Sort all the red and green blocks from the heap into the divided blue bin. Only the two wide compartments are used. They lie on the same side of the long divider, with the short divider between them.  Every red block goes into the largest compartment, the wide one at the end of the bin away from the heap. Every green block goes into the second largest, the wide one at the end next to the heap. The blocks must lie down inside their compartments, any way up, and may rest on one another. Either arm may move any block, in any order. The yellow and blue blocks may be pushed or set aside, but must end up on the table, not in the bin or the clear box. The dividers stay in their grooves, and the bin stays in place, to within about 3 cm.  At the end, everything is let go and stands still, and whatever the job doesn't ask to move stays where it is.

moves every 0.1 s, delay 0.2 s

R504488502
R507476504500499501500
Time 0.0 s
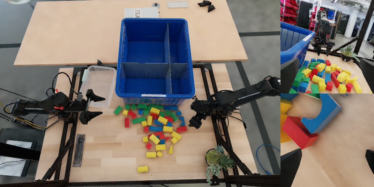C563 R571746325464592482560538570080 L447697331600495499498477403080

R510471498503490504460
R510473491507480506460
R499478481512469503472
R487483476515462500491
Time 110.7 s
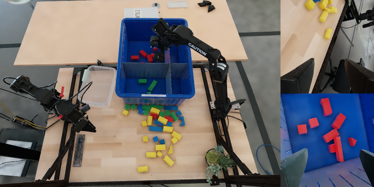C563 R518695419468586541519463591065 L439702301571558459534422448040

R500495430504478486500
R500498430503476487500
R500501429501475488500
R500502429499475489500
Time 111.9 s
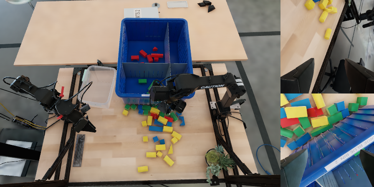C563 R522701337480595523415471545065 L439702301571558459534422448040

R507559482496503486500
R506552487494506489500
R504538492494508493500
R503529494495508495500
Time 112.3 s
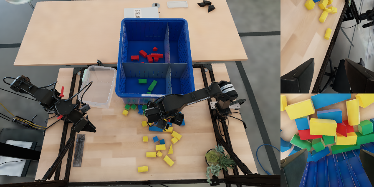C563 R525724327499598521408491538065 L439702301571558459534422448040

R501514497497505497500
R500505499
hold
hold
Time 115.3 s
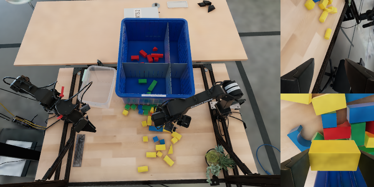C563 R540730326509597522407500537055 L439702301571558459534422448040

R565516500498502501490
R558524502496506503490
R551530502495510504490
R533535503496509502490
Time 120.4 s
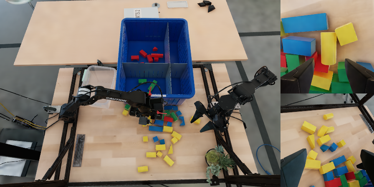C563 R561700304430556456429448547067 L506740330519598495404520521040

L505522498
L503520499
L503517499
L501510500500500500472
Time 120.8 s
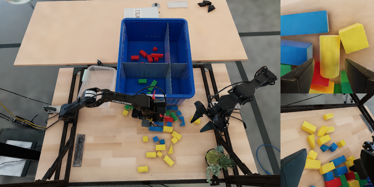C563 R561700304430556456429448547067 L508750329515599497403515521040

L500504500500500500472
L499501500500500500482
L500499500500500500486
L500499500500500500486
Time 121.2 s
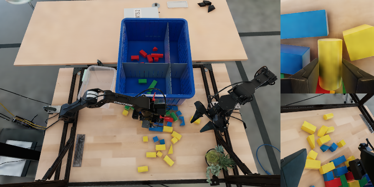C563 R561700304430556456429448547067 L508754329514599497403515521027

L500499499500500500486
hold
hold
hold
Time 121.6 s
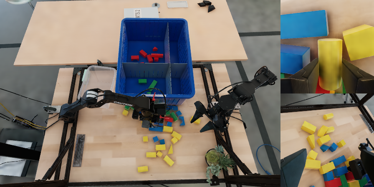C563 R561700304430556456429448547067 L508753329514599497403515521027

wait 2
L500486500
L499473500
L493464494499500501490
L485465487498500503490
L471475472495500506490
L458486460493500509490
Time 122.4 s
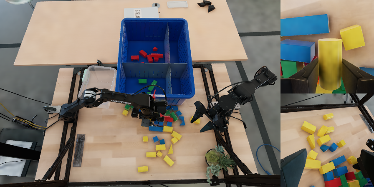C563 R561700304430556456429448547067 L506743328513599496403514520027

L453504456493500510490
L454516457494500510490
L467529469496500507490
L480535480497500505490
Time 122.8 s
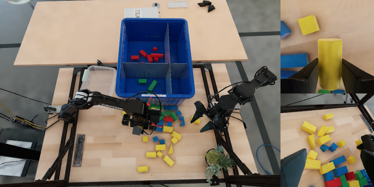C563 R561700304430556456429448547067 L491739312502599488402504520027

L493530491
L497524496
L500512499500500500514
L500505500500500500514
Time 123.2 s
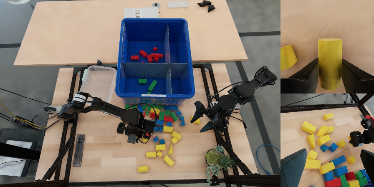C563 R561700304430556456429448547067 L484751304497599484402500520027

L500500501500500499511
hold
hold
hold
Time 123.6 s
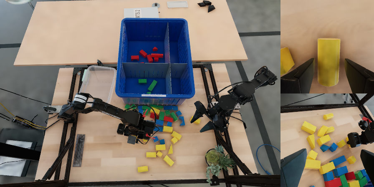C563 R561700304430556456429448547067 L484753304497599484402500520039

hold
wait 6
R494507507507501497471 L501485502
R489516514515503493471 L501470504
R483526524525503487481 L490454506500500496500
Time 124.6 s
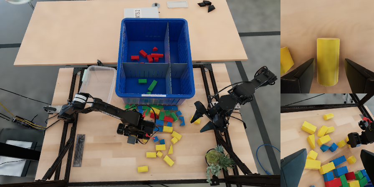C563 R561700304430556456429448547067 L484753304497599484402500520039

R479535531531503482500 L480447505501501493500
R475541538534501477500 L463446502501503485500
R474543540535498473500 L451449499500505480500
R473544542532495470500 L445458498497505475500
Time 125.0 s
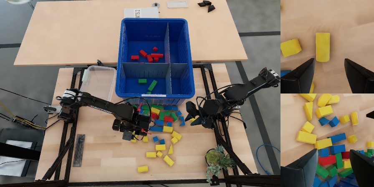C563 R553712314442580484420448530039 L479733306505599485402508521039

R473546542529493469500 L447461497494505471500
R477540539522492473500 L449467496491506470500
R480534533517492476500 L451467495489507469500
R485525525511494483500 L458472496488507472500
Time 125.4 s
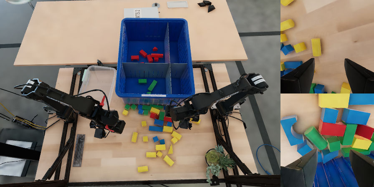C563 R542730330478595520403477506039 L458716304538590480413542527039

R488518518507495488500 L465476496488507474500
R494509509503497494500 L475483497490506481500
R498503503 L481488498492505487500
L491494499495502494500
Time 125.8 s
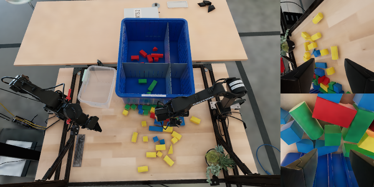C563 R536740339496594533400498495039 L442704301566566464439575526039

L497498499
hold
hold
hold
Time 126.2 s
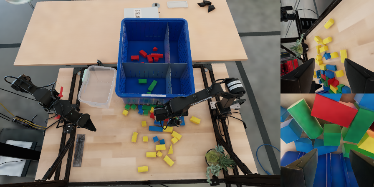C563 R536740339497594534400499495039 L438701301571556458448582522039

hold
R500505502
R501511505
R501514506
R500514505
R500514505
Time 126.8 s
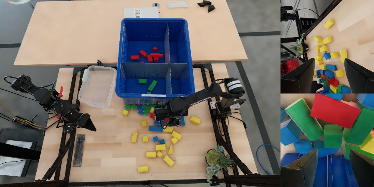C563 R536743340498594534400499495039 L438701301571556458448583522039

R500514505
R500513505
R500513505
R501508503501500499475
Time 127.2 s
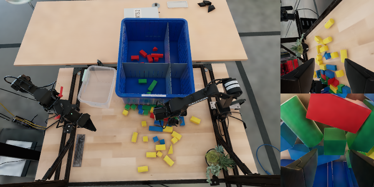C563 R536748342497594534400499495038 L438701301571556458448583522039

R502506500500500498476
R503505496498500498485
R503504497498500499487
R504504497499499499487
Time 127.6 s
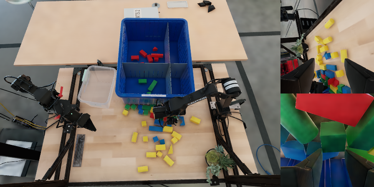C563 R535749345496593537400497496027 L438701301571556458448583522039

R503504498499499498487
R503504498
R503504498
R503503498
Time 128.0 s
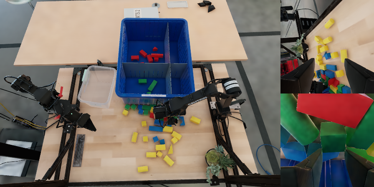C563 R535749344496593536400497495027 L438701301571556458448583522039

R503504498
R503504498
R503504498
R504504498
R503503498
R504504498
R503503498
R503504498
R503504498
R503504498
R503504498
R503504498
R503490498
R504478498
R499462492505499501490
R493450488511499505490
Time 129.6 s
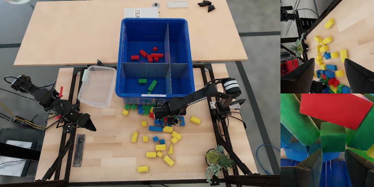C563 R536747343498594534400499495027 L438701301571556458448583522039

R485441483509501510490
R480438482505502513490
R474434487495502516490
R473434493487500516490
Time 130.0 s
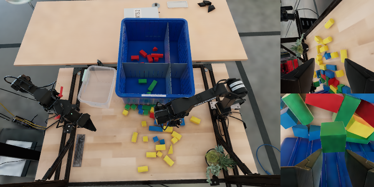C563 R533730339492590543400494494027 L438701301571556458448583522039

R473438506484498516490
R473443513484496515490
R475455528490496512490
R477466538495496509490
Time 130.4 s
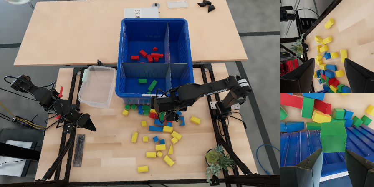C563 R521702337470591528405470498027 L438701301571556458448583522039

R478486549498497505490
R477499554499497503490
R476518555497497500490
R475530553496497500490
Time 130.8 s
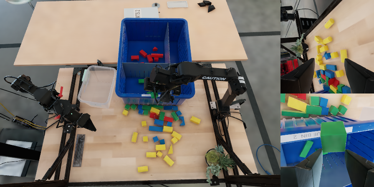C563 R511692352460590519408460497027 L438701301571556458448583522039

R476543548494498500490
R476547545494499501490
R477552539497500502490
R476555534499501502490
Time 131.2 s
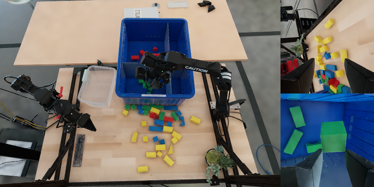C563 R501705373460591512409460497027 L438701301571556458448583522039

R478557527504504501490
R479557521507505500490
R484551513506504500490
R488544509504503500490
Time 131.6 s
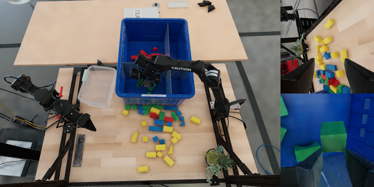C563 R491728385458590513409458500027 L438701301571556458448583522039

R492530504
R495521503
R498510502500500500514
R499503501500500500514
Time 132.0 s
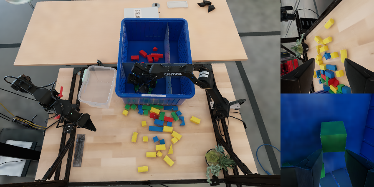C563 R487744388459589520409458500027 L438701301571556458448583522039

R500502500500500500511
hold
hold
hold
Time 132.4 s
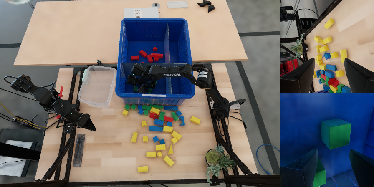C563 R487746388459589519409458500039 L438701301571556458448583522039

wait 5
R506489497
R511477495
R516460491496498500531
R519449487491496501531
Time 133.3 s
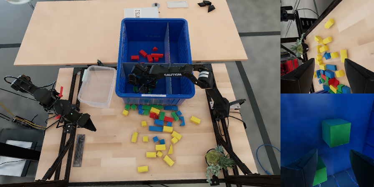C563 R488743387459589519409458500039 L438701301571556458448583522039

R520441481490496502520
R520440475491496501500
R520443467496501499500
R521445463500506498500
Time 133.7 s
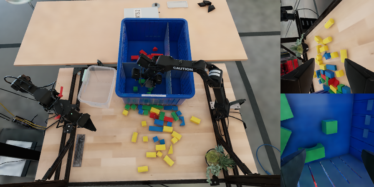C563 R496722382458590508410457501069 L438701301571556458448583522039

R523450457502512498500
R526454455501516499500
R525466452498521501500
R524473450495524503500
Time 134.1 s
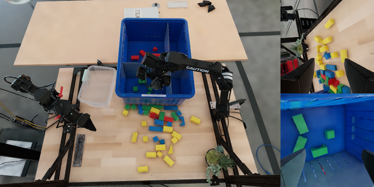C563 R505701367461591512409460511070 L438701301571556458448583522039

R524494449495526501500
R523509448497525498500
R524529450503520493500
R525540453509514490500
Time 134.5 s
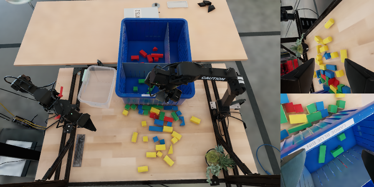C563 R515693347465591521418459541070 L438701301571556458448583522039

R527552466512511484500
R527558476511511480500
R527562487508510476500
R527563492506509473500
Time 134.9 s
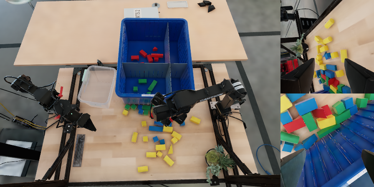C563 R526710331486591538422466553070 L438701301571556458448583522039

R524555498499514476500
R521546500495519481500
R514531502494519489500
R510521501495515492500
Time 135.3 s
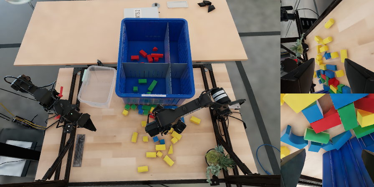C563 R536733329523588542424489564070 L438701301571556458448583522039

R504509501497508497500
R501503500498503499500
hold
hold
